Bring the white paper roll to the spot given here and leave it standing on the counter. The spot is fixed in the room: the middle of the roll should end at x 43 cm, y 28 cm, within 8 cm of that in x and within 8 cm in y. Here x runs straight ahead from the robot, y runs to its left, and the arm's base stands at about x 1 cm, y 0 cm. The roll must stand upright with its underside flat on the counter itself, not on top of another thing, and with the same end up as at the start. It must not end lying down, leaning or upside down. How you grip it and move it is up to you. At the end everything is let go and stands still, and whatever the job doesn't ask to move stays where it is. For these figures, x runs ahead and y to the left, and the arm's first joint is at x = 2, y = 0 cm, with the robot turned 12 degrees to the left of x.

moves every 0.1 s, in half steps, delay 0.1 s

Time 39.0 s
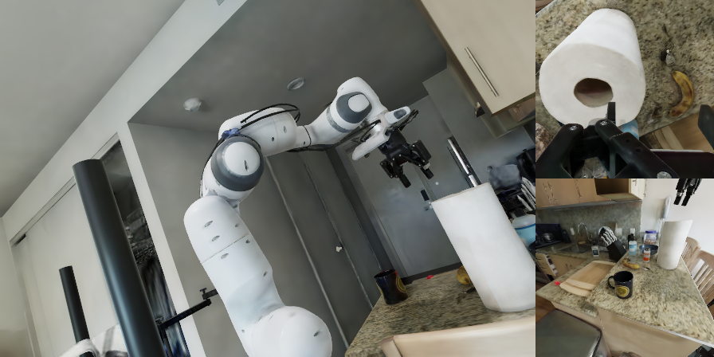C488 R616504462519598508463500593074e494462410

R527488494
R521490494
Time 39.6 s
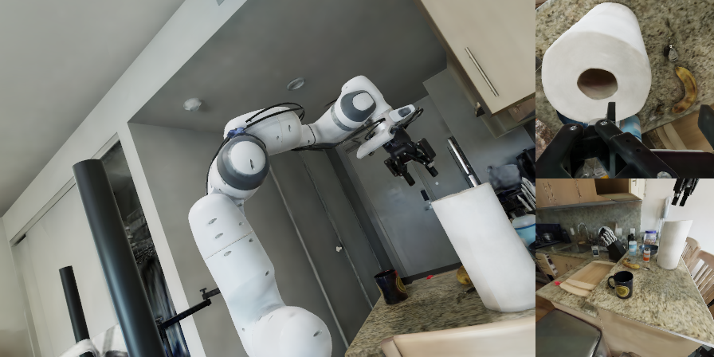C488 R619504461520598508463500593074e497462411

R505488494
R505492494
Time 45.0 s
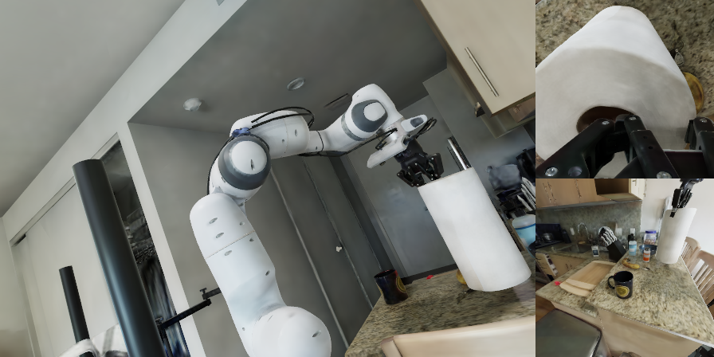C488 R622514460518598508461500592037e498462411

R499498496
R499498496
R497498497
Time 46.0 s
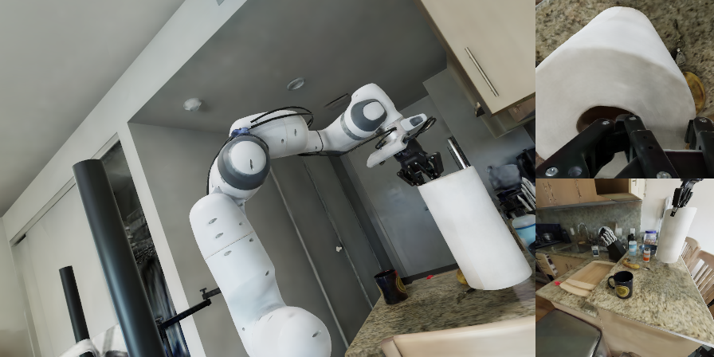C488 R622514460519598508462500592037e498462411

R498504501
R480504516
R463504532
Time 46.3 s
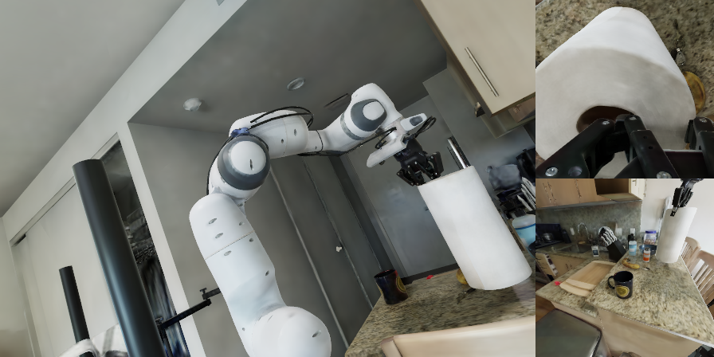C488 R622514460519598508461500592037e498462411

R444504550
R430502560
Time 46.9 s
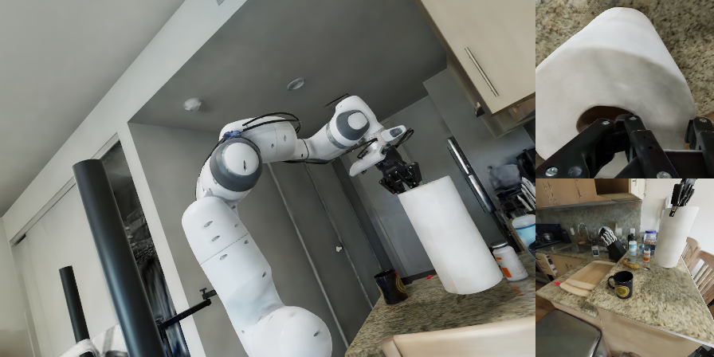C488 R610514471519598508461500592037e492461411

R424504562
R423504563
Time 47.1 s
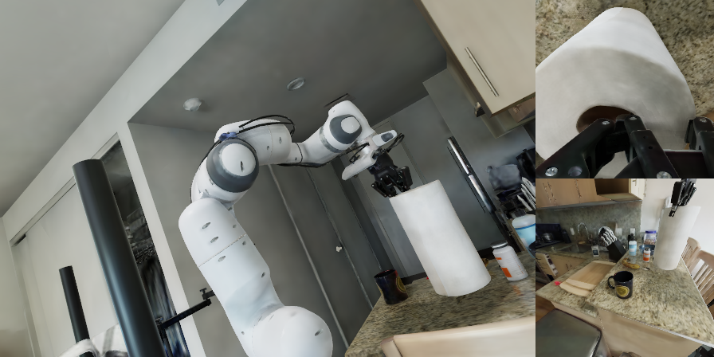C488 R605514476519598508461500592037e489461410

R423504563
R424502560
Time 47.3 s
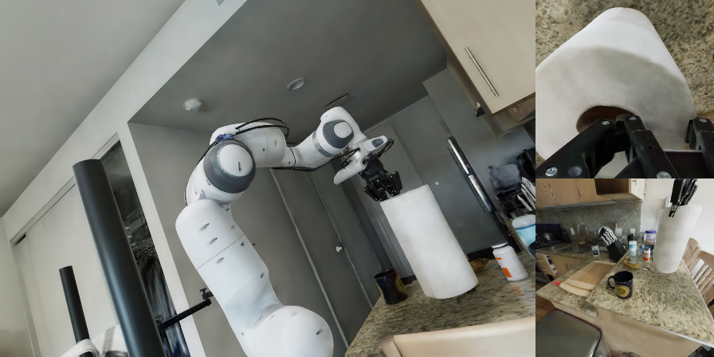C488 R600514482519598508461500592037e487461410

R424502560
R426502559
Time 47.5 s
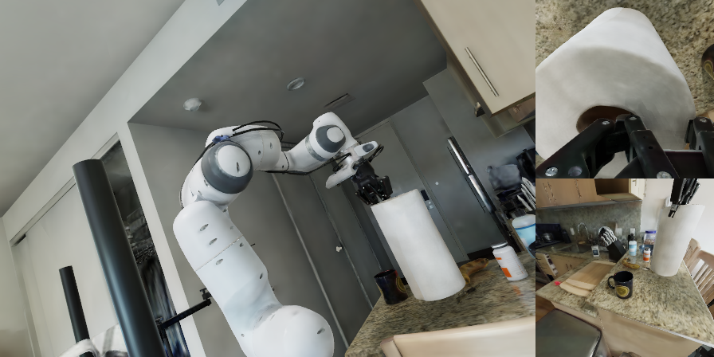C488 R594514487519598507461500592037e485461410

R426508561
R428514561501502502490
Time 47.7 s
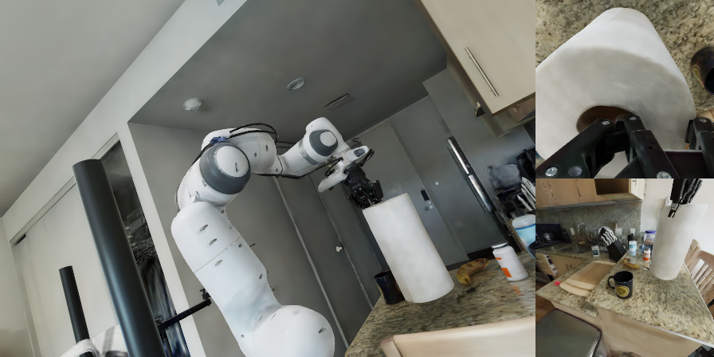C488 R588514492519598507461501592037e483462410

R430520558
R452516541
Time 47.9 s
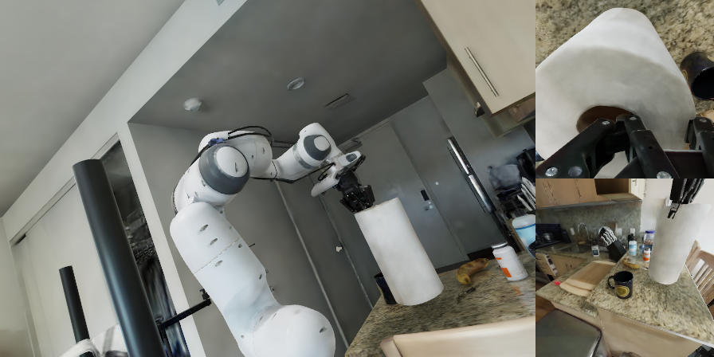C488 R583515496519598507462501592037e482462410

R463528530
R475534522
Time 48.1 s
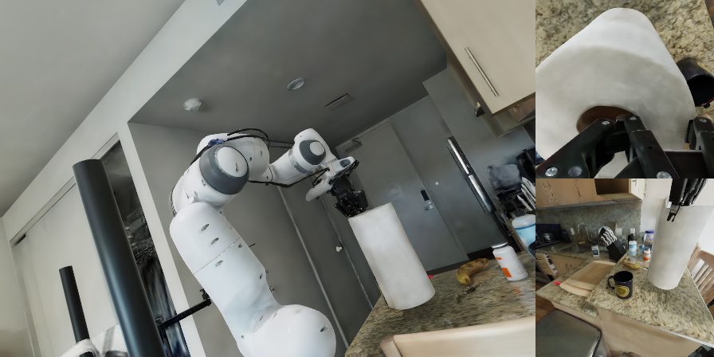C488 R579516500518598506462501592037e481462410

R479540521502500501490
R484538523
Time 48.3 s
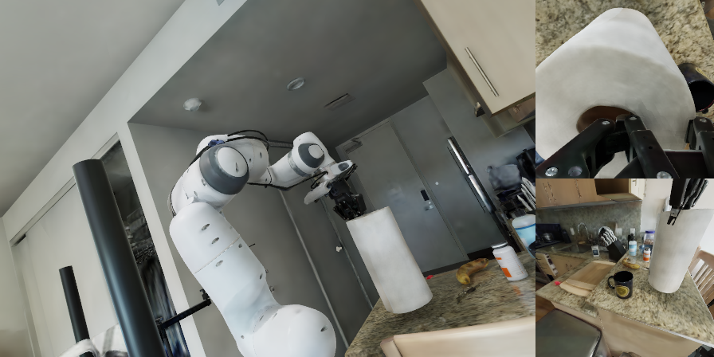C488 R576519501518598505462502592037e481462410

R489526520
R494522516
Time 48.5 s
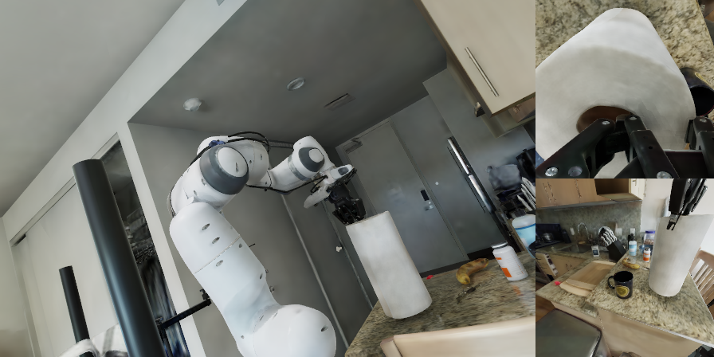C488 R575521502517598505462502592037e481462410

R498520515
R500520513
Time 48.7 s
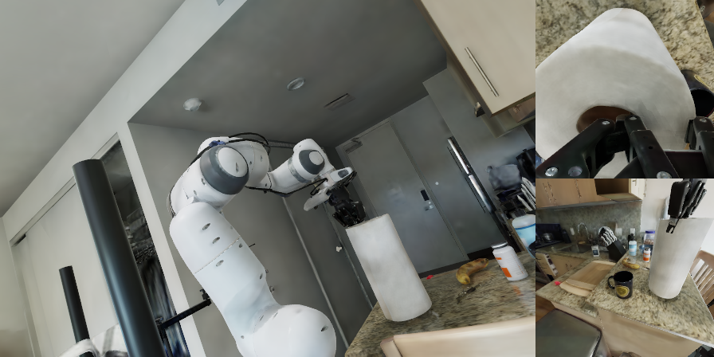C488 R574523502517598505462502592037e481462410

R500520513
R498520513
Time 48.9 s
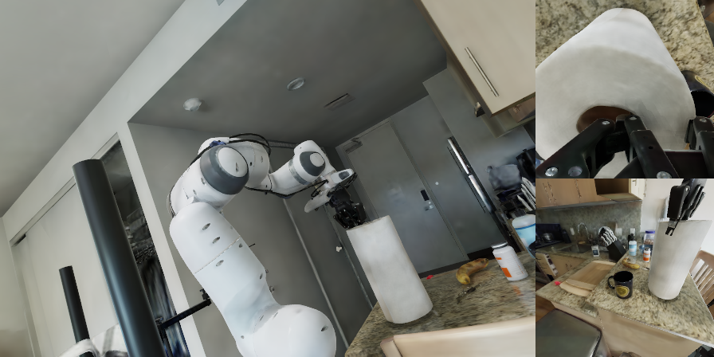C488 R574525502517598505462502592037e481462410

R498516513
R498514513
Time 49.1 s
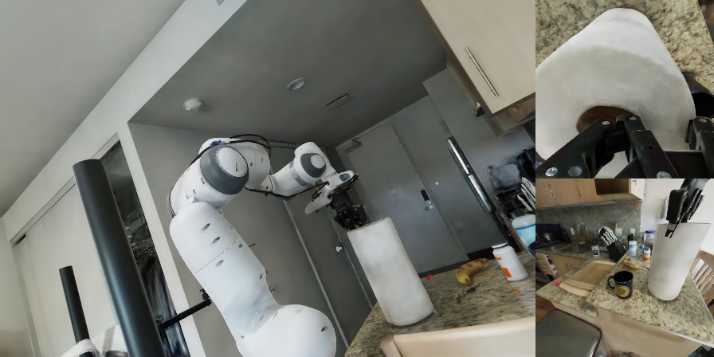C488 R574526502517598505462502592037e481462410

R500512513
R500508513506500498537
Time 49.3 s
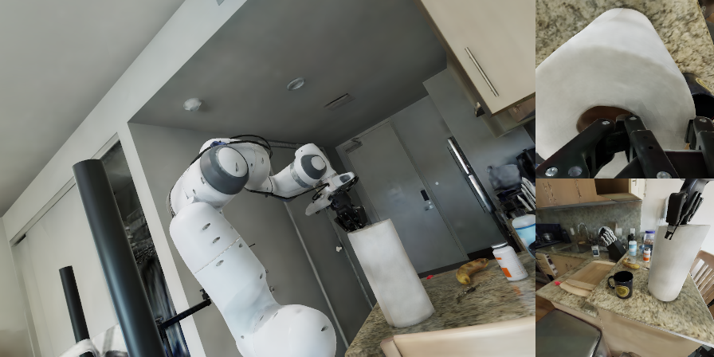C488 R574527502517598505462502592037e481462410

R501506512506500498537
R501506512506500498537
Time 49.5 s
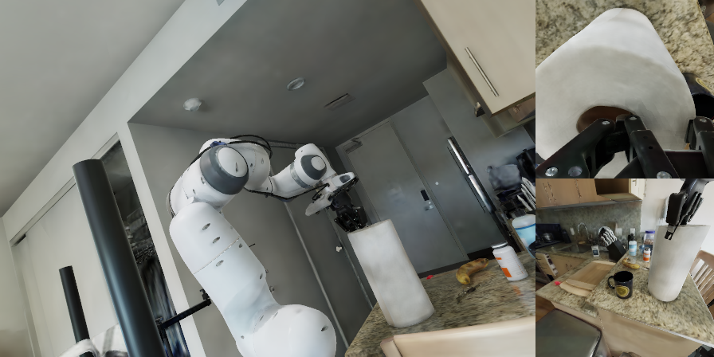C488 R574527503517598505462502592040e481462410

R501508510504500501530
R500508508504500501521
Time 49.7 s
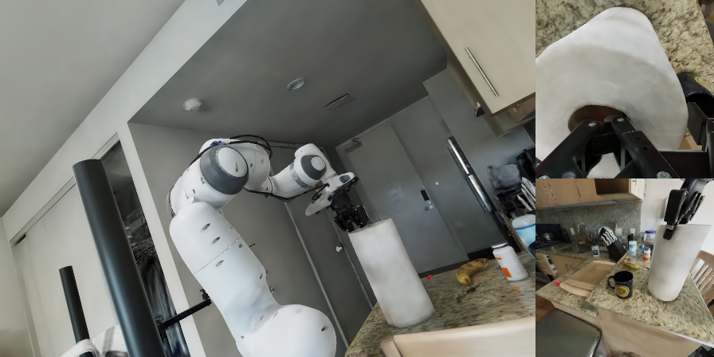C488 R574527503517598505462502592058e481462410

R500508508504500501511
R498508509
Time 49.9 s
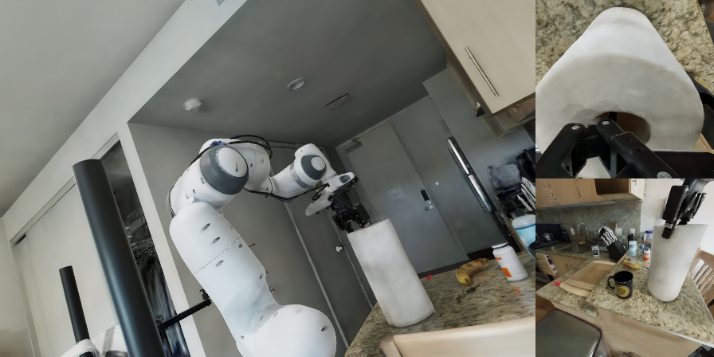C488 R574527503518598505462502593074e481462410

R498506507
R499504504
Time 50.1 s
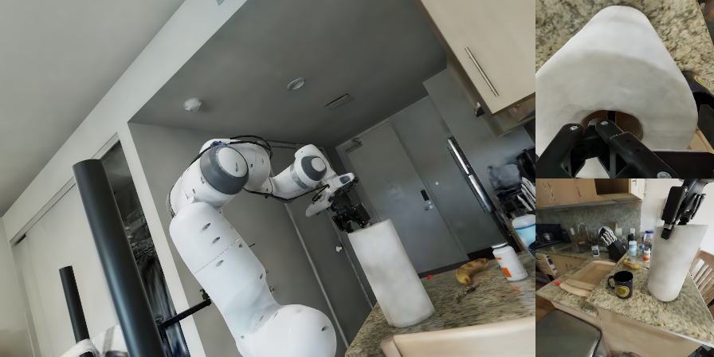C488 R574528503518598506462501592074e481462410

hold
hold
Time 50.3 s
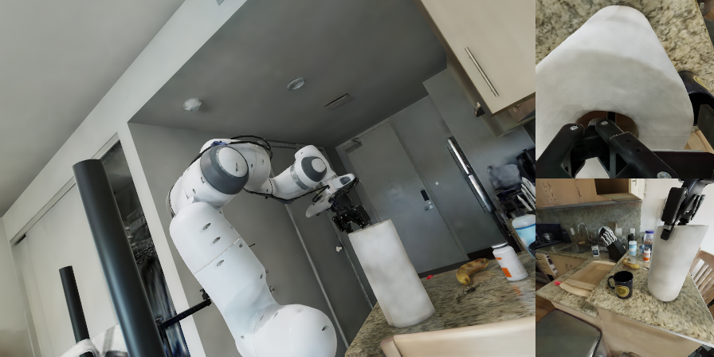C488 R574528504518598506462501593074e481462410

hold
R497500503
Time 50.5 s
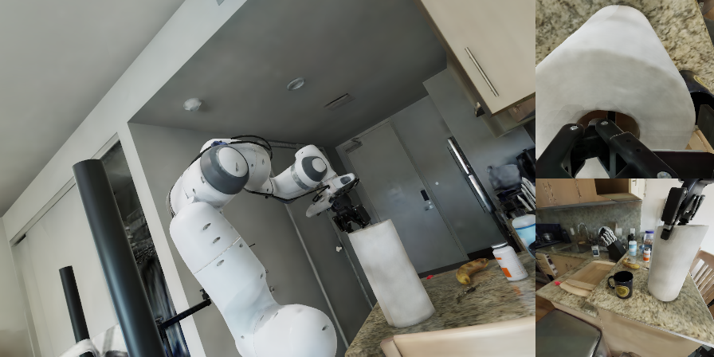C488 R574528504518598506462501593074e481462410

hold
hold
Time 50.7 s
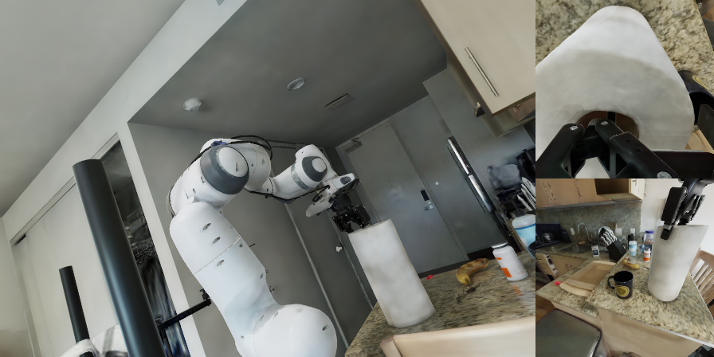C488 R574528504517598507462500593074e481462410

hold
hold
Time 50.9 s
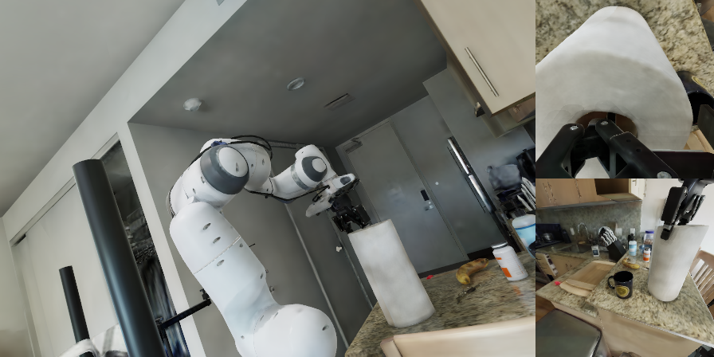C488 R574528504517598507462500593074e481462410

hold
R500476500
R500454500
R500414500
R499382496
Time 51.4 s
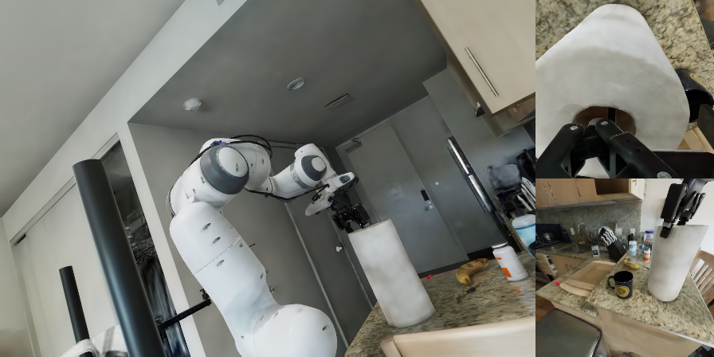C488 R574526504518598508462499593074e481462410

R498370494
R498370494
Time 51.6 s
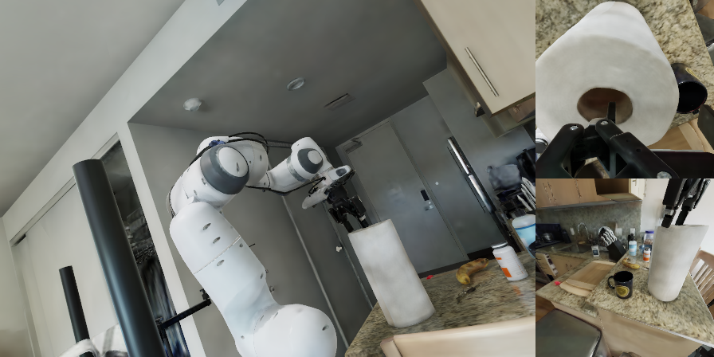C488 R574518505518598508463499593074e481462410

R500410494
R503450495495498504500
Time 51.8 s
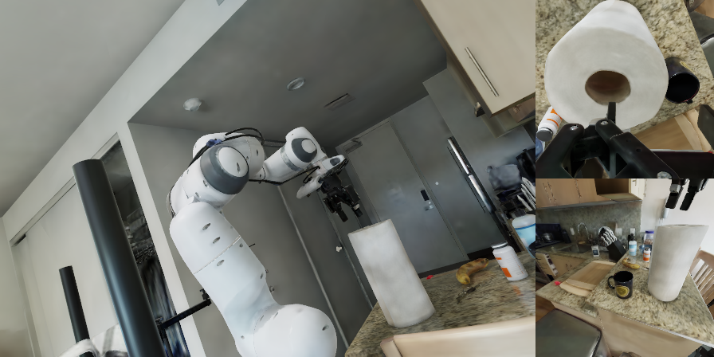C488 R574508505519598509463499593074e481462410

R507482496495498504500
R507496496493498504500
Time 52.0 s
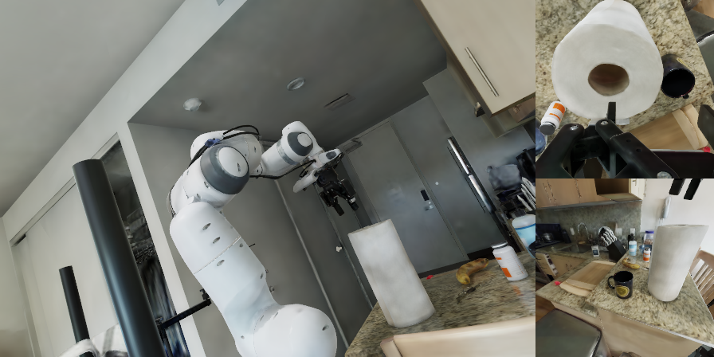C488 R573504504519598510463498593074e481462410

R507498496493498504500
R507496494495498504500
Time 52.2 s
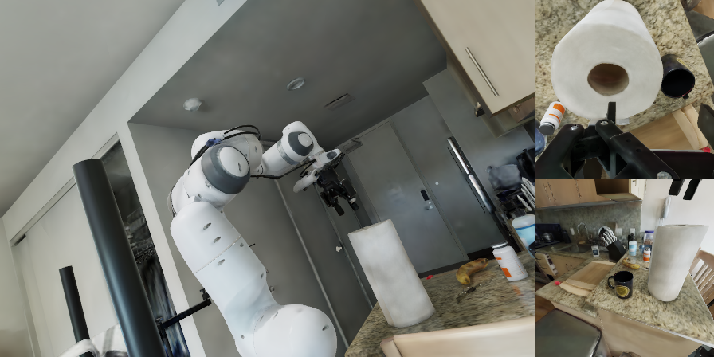C488 R573505505518598509463498593074e482462410

R507494496
R507494496
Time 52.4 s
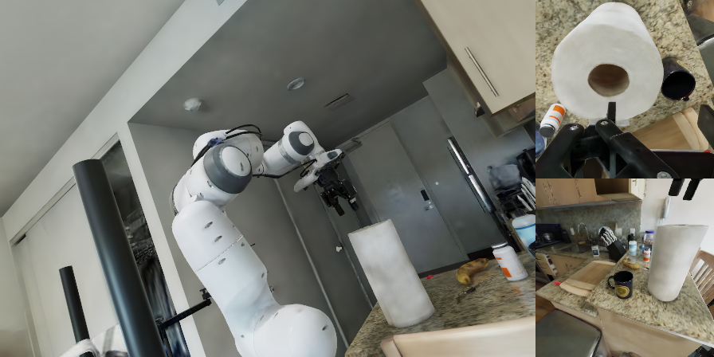C488 R573505505517598508462499593074e483462411

R505496494
R503498495
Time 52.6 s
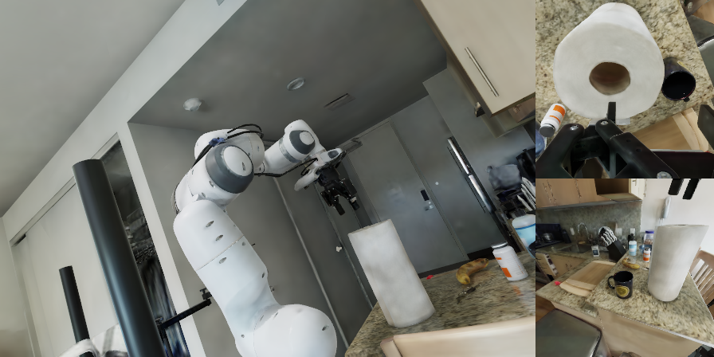C488 R574504504516598508462499592074e484462411

hold
hold
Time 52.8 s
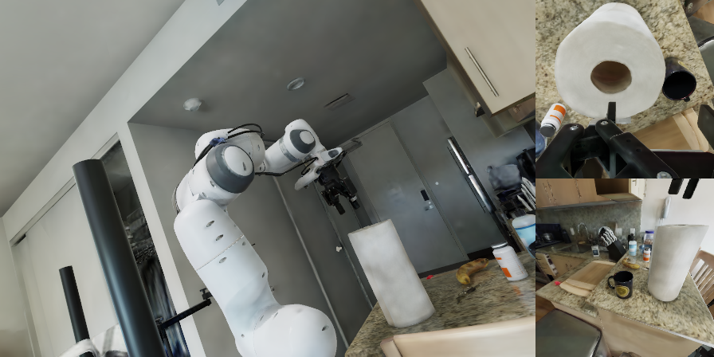C488 R574504504516598508462499592074e484462411

hold
hold
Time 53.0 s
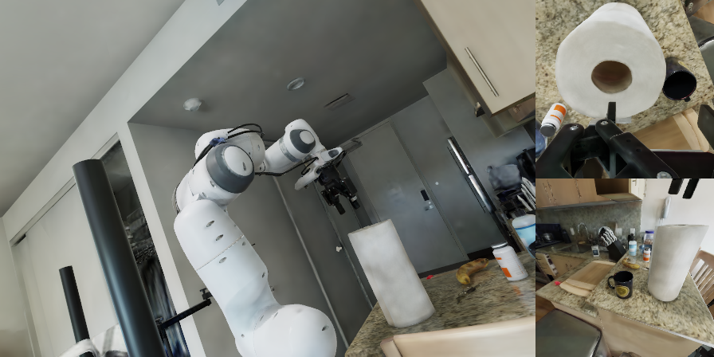C488 R574504504516598508462499592074e484462411

hold
hold
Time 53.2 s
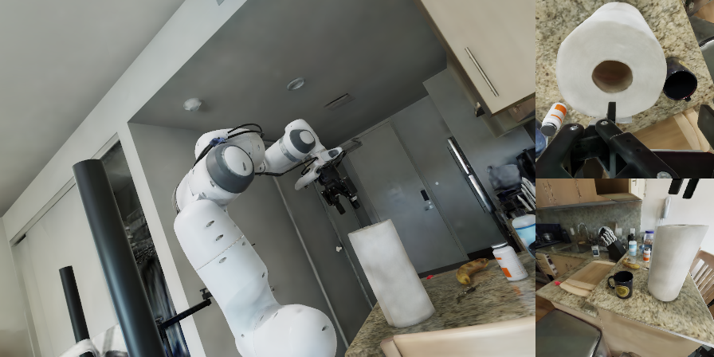C488 R574504504517598507462500592074e484462411

hold
hold
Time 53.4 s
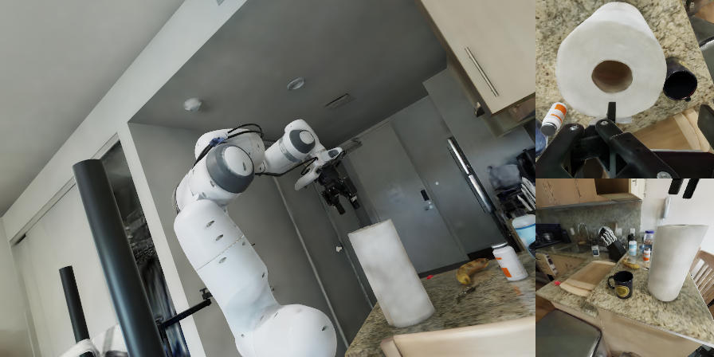C488 R574504504517598507462500592074e484462412

hold
hold
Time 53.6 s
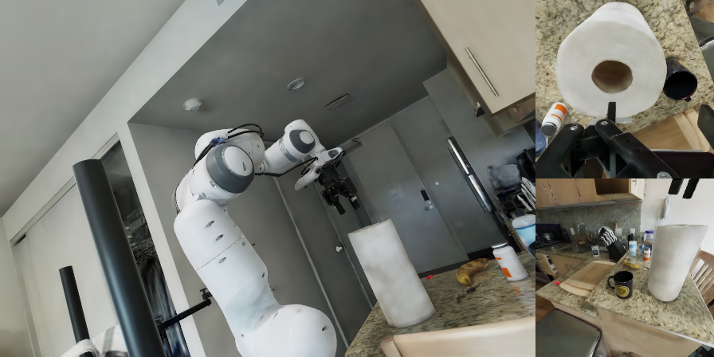C488 R574504504517598507462500592074e484462412

hold
hold
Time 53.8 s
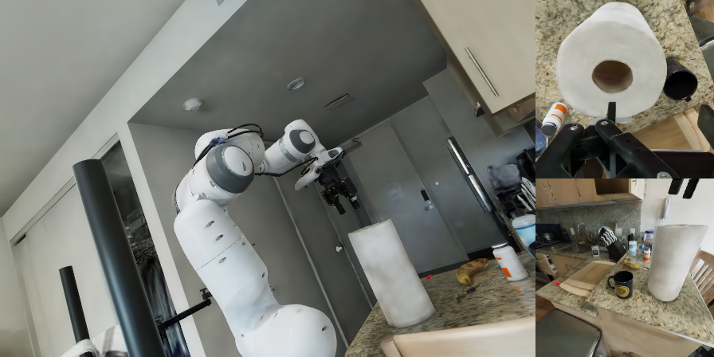C488 R574504504517598507462500592074e484462412

hold
hold
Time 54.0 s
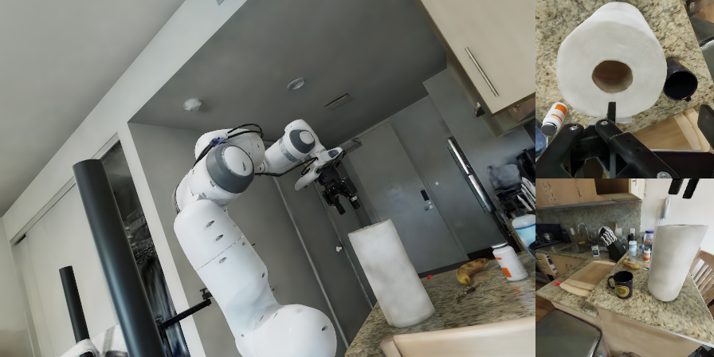C488 R574504504517598507462500592074e484462412

done
